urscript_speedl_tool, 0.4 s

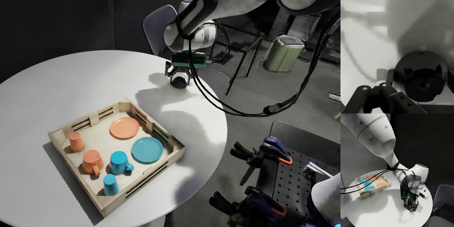R 96 538 788, 0 100 1, -100 0 -3, 73. Camera 542, 7 68 73, 100 -10 0

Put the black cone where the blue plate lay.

speedl(in_tool([0.000, 0.002, -0.001, 0.00, -0.01, 0.00]), a=5)
rq_move(153)
